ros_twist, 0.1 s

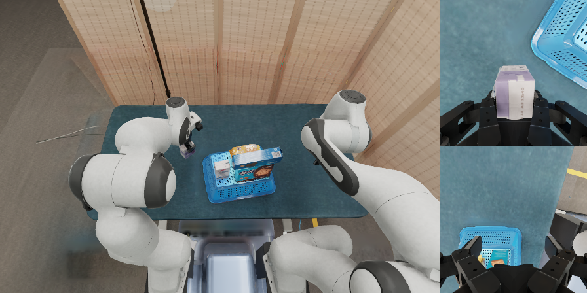R 355 -333 319, 0 1 -100, -98 -20 0, 85. L 478 198 152, 0 -1 -100, -73 -68 0, 38. Camera -102 34 1125, 52 0 -86, 1 -100 0

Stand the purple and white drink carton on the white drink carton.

right_twist: {linear: {x: 0.000, y: 0.000, z: 0.000}, angular: {x: 0.00, y: 0.00, z: 0.00}}
right_gripper: {position: 0.085}
left_twist: {linear: {x: -0.080, y: -0.117, z: 0.195}, angular: {x: 0.01, y: 0.04, z: -0.47}}
left_gripper: {position: 0.000}
